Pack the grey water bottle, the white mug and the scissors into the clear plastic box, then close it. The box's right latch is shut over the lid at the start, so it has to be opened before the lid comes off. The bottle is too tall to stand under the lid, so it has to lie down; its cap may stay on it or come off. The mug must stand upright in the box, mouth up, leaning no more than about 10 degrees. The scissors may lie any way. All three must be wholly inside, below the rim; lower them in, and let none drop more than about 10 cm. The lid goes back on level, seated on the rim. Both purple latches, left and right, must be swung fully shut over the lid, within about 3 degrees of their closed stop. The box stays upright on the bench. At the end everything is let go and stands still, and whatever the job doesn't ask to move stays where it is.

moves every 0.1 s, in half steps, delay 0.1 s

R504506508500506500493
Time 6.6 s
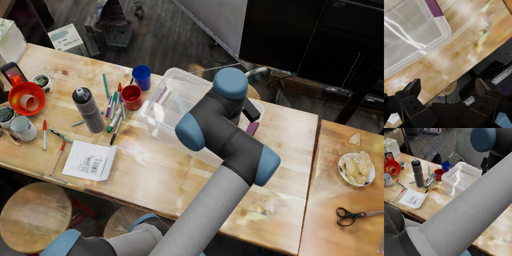C562 R522730362499600499553500415085

R508510515500512500493
R520526538500526500474
R526536552500538500480
R539554577500554500460
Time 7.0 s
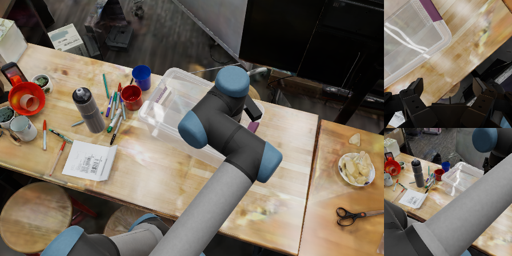C562 R525733367499600499541500409062

R542560588500562500467
R547570598498568499460
R547568598498570499460
R549568597500570500472
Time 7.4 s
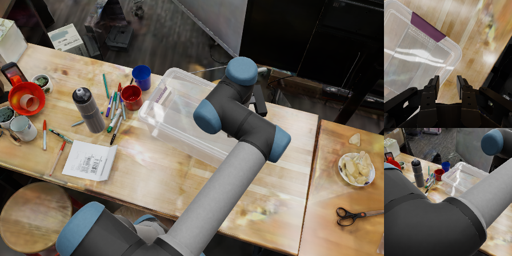C562 R532743382500600500507500400023

R549566597500570500483
R543558585500562500500
R536550574498552499500
R524534549500534500500
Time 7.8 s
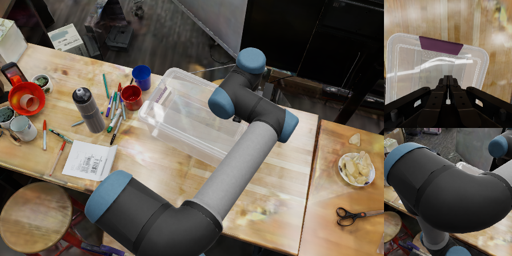C562 R541754398500600500466500406001

R517524534500524500500
R507512513500510500499
R503508505
hold
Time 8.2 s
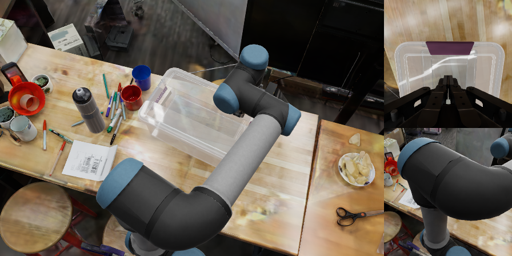C562 R543757404500600500453500412001

hold
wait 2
R506510494
R514518490
R534542479
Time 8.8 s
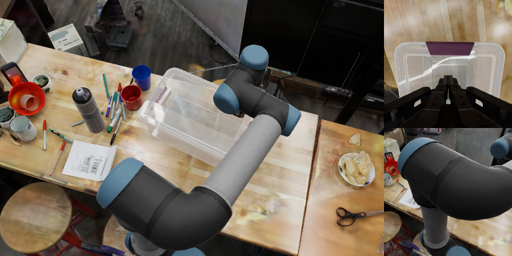C562 R544758404500600500454500411001

R547558471
R556570463
R553566464497502501499
R537552476
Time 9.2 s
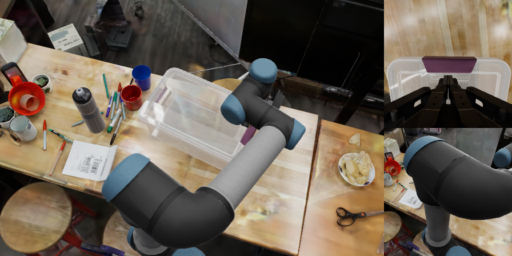C562 R552768399500600500454500411001

R521538486
R506526494
R506524494
R503522497
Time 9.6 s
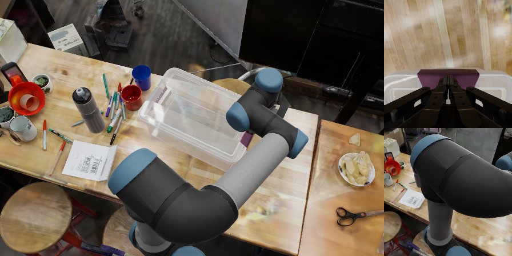C562 R556774397500600499453499412001

R503522497
R501514498
R501508496
R499504496
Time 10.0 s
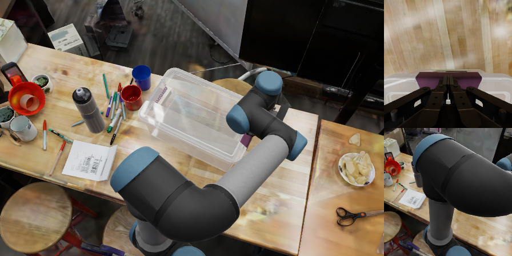C562 R556777397500600499453499412001

R499504497
R499504497
R499504497
R499504497
R499504497
R499504497
R499504497
R499504497
R499504497
R499504497
R507506492
R514510488
R522516484
R524522484
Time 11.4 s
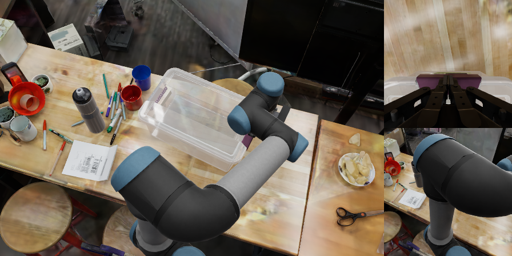C562 R558777395500600500453500412001

R521528486
R517534486
R509536490
R505538491
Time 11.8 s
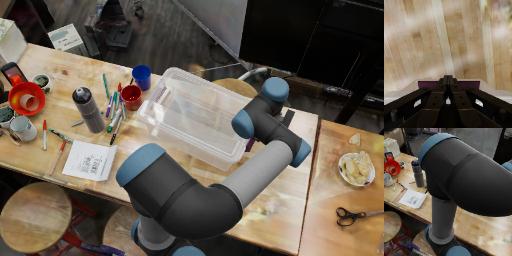C562 R562781394500600499453500412001

R499536496
R497534497
R506516494
R516500488
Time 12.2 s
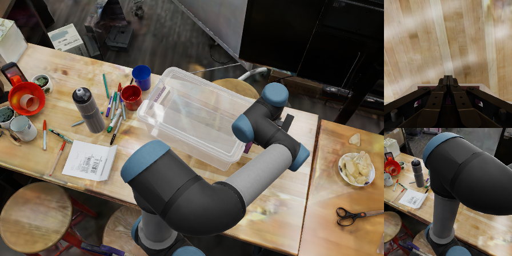C562 R562787393500600499453499412001

R519472487
R513452492
R504418499
R501398504
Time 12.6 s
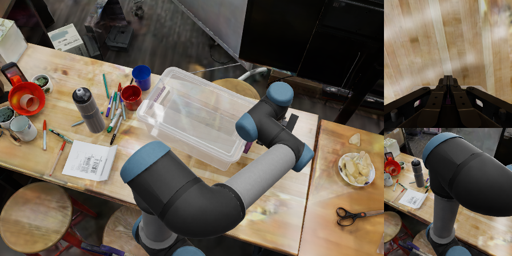C562 R565780391499600499453498412001

R484406531503500499514
R471428554503500499509
R447456590502500501524
R434466611500500500513
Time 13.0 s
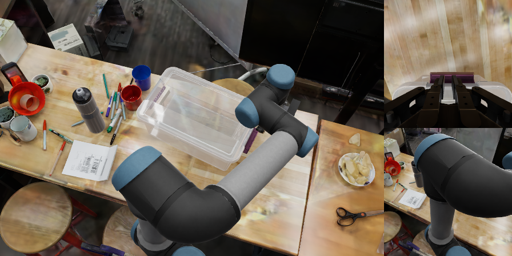C562 R562767398500600499453500412012

R425476627500500500532
R422478631500500500519
R433482615499500502527
R439484601499500502514
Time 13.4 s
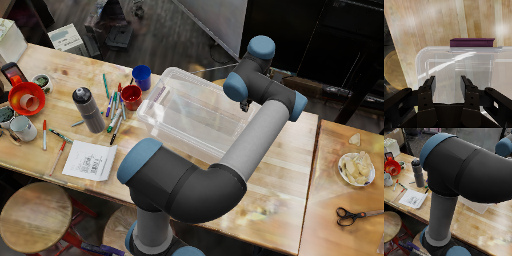C562 R549762420500600500453500412041

R460488567500500500515
R471492547
R488498519
R493500508
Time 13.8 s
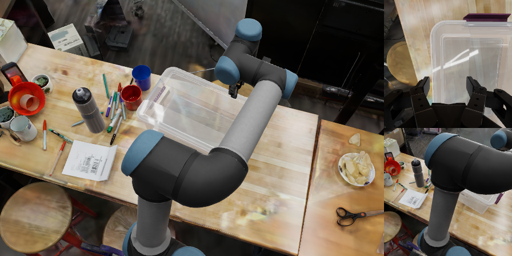C562 R542760432500600500453500412058

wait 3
R491504508
R483510514
R462524534
R445536550
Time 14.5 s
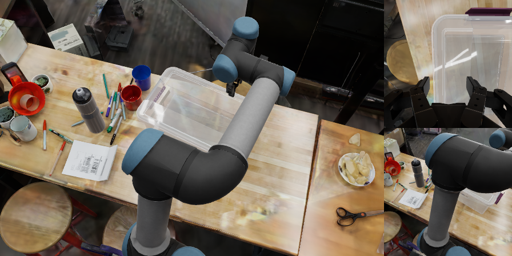C562 R539762434500600499453500412058

R424548569
R418552575
R432554563
R452552546
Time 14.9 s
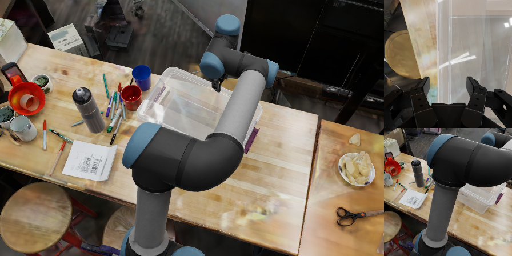C562 R525771447500600499453500412058

R479544521
R491538510
R500530500
R500526500
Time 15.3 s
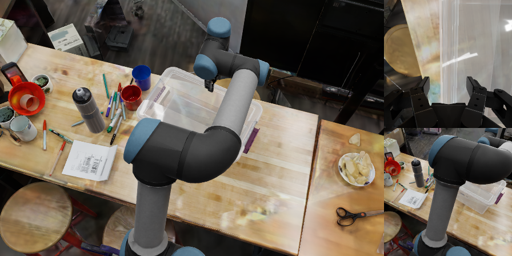C562 R523777449500600500453500412058

R500516500
R500508500
R500504500
hold
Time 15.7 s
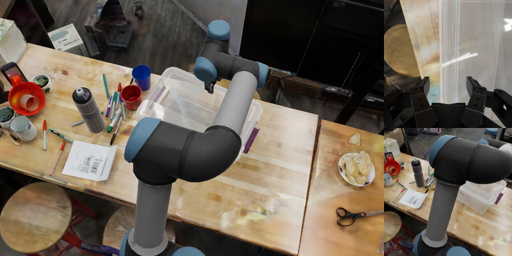C562 R523779449500600500453500412058

hold
hold
hold
R500500500499500502460
R500500500499500502460
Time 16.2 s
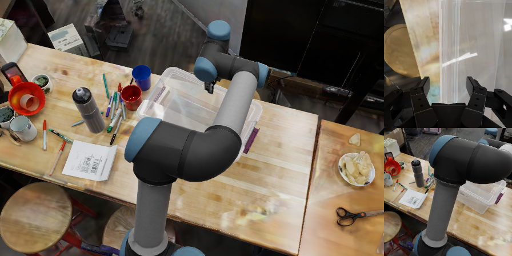C562 R523780449500600499453500412057

R500500500500500500460
R500500500500500500460
R500496500500500500473
R501498498500500500473
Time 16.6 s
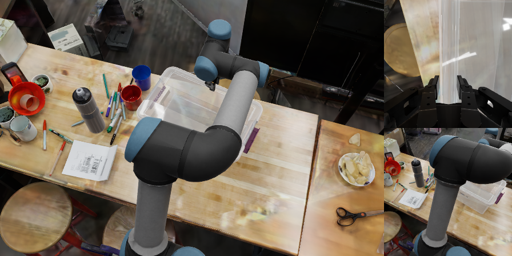C562 R523779449500600499453499412027

R501498498500500500473
R500496500
R500496500
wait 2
R500484500
R500470500
R500448500
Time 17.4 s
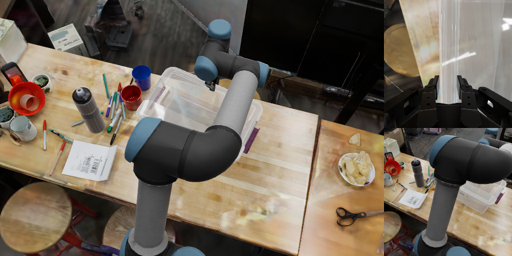C562 R523778449499600499453499412027

R500432500
R486438479
R474452456503496499490
R450474418503492499490
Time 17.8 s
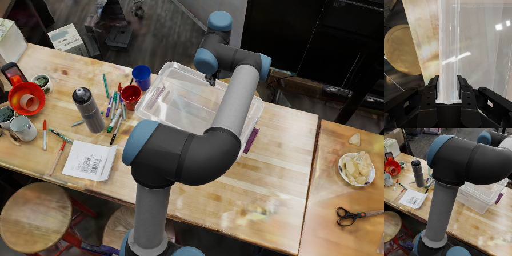C562 R521769447499600499453499412027

R438484397503490499490
R424494374500490500490
R421494371500488500490
R420496366500488500490
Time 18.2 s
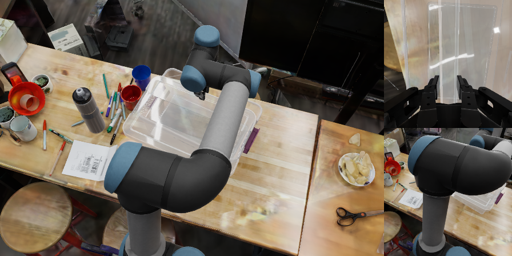C562 R510767428500600499458499409027

R419496368503488499490
R419496368503488499490
R418496368503486499490
R421498371500486500490
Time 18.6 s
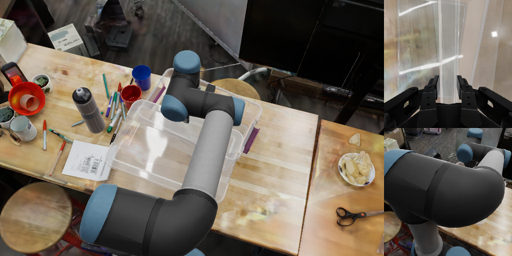C562 R496767404500600499465499406027

R423498371500488500490
R436508394500490500490
R448520413500492500490
R471558453
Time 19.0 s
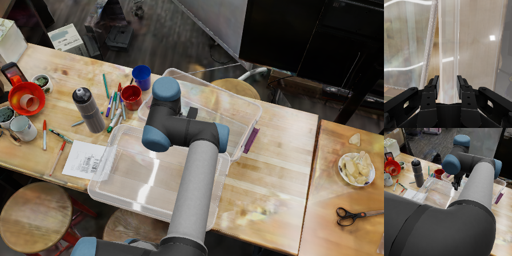C562 R483768383500600499472499404027

R485588474
R495616494
R497624497
R498628499
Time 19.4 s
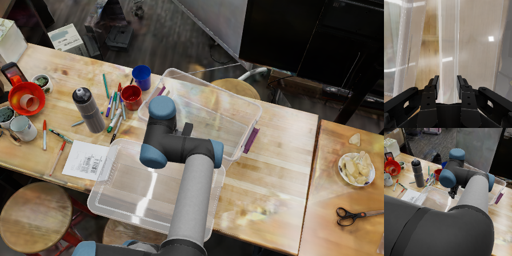C562 R480783378500600499473499404027

R498628499
R498608499
R498588499
R498558499
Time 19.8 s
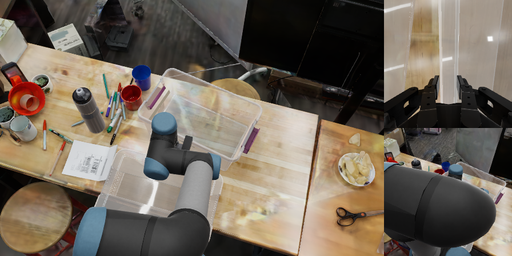C562 R480804378500600499473499404027

R499546497
R499530497
R499526497
R500514500
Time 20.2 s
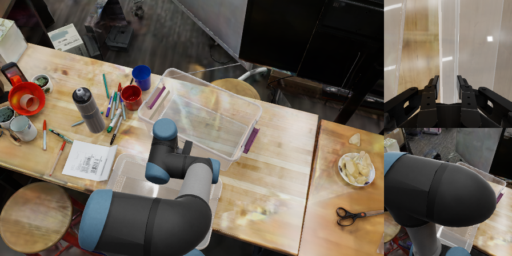C562 R480812378500600499473499404027

R500508500
hold
hold
R500502500500500500521
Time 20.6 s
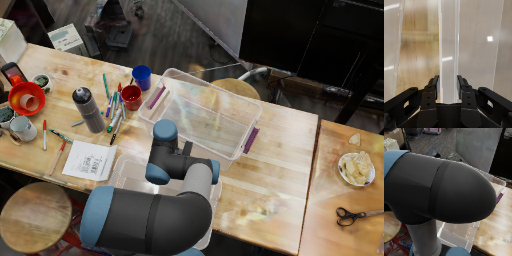C562 R480813378500600499473499404027

R500504500500500500521
R500504500500500500521
R498502499500500500514
hold
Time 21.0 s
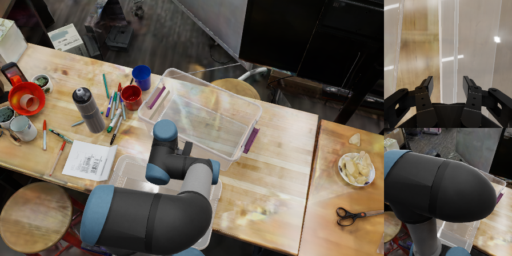C562 R480814378500600499473499404047

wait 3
R501488498
R503476497
R500440487
R496416480
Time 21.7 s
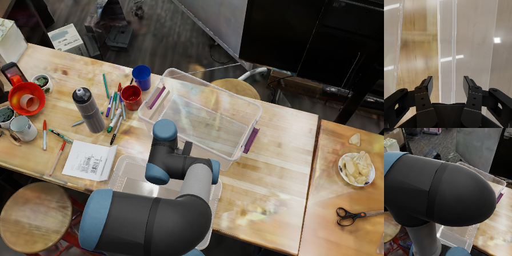C562 R480811377500600499473499404048

R495376484
R498360493
R499342504
R499344504
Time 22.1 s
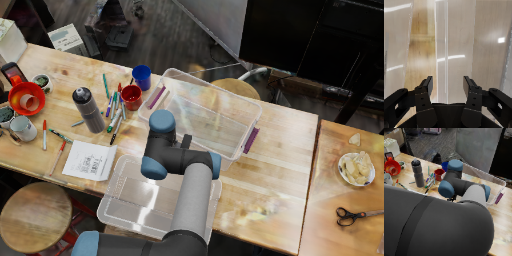C562 R479787374500600499473499404048

R482364509506490494500
R466386515510482488500
R434430523516466476508
R415456530520456470508
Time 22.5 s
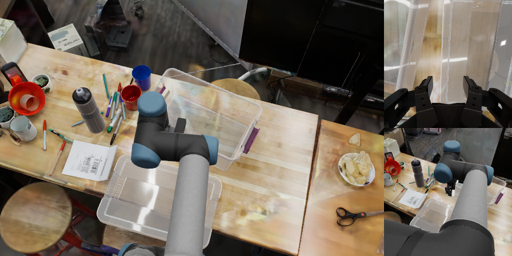C562 R474766377506600504483505402048

R397484535524446463513
R391486540524444463506
R387492540525442462511
R384490542525442462507
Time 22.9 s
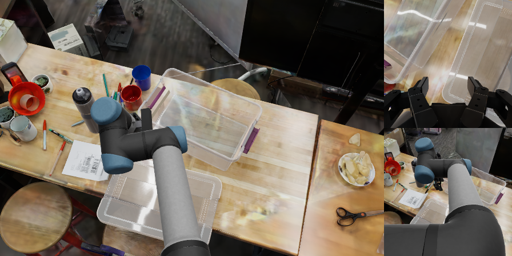C562 R457764382522595520515517403061

R387490540525442460512
R386490542525442460507
R386496542525442462512
R386502544525440462507
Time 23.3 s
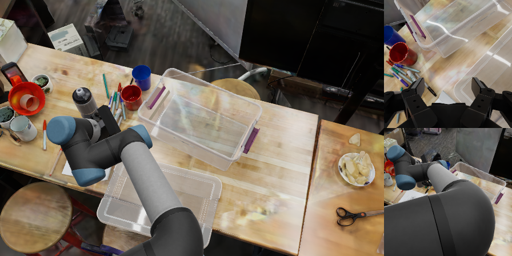C562 R437763389532584544553523419074

R385516546526442462511
R386528550526442462505
R387548555525442462500
R388560557523442461500
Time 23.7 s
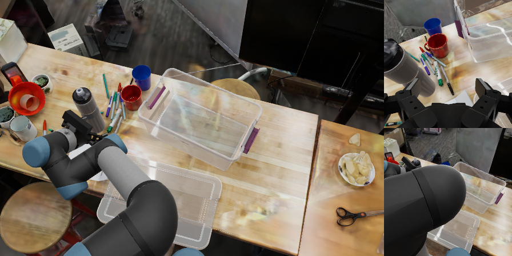C562 R414768399527565571586516452085

R402568553521450465500
R416566547520458470500
R444548533512472481500
R462532522509480486500
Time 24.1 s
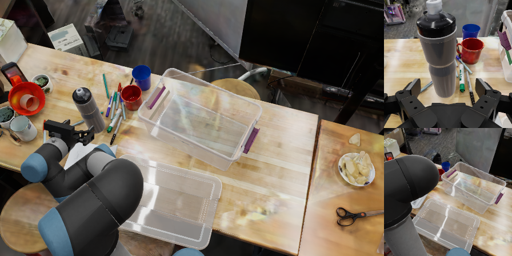C562 R400778406518553583597504477085

R484512510504492495500
R492506506
hold
hold
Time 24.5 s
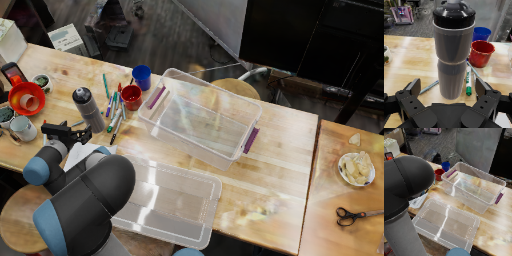C562 R396781408515550585598500483085

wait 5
R504506508
R508514515
R517530539
R525540556
R524546570
R519546573
